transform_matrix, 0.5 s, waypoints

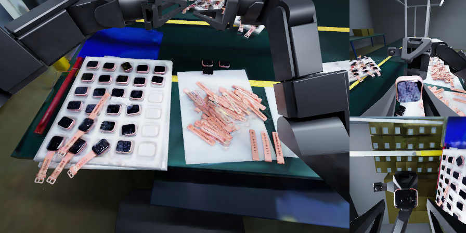R 648 -35 287, 16 99 0, 1 -1 -100, 62. L 636 12 288, 20 -98 1, -98 -20 -1, 36. Base. Camera 219 26 464, 51 0 -86, 0 -100 0
right matrix: 0.988 0.006 0.157 0.648 -0.157 -0.006 0.988 -0.035 0.007 -1.000 -0.005 0.287; gripper: 0.062
left matrix: -0.007 -0.980 0.199 0.636 0.005 -0.199 -0.980 0.012 1.000 -0.006 0.006 0.288; gripper: 0.036
base: 0.000 0.000 0.000

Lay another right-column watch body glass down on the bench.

right matrix: 0.988 0.013 0.153 0.638 -0.153 0.011 0.988 -0.006 0.011 -1.000 0.013 0.293; gripper: 0.063
left gripper: 0.025
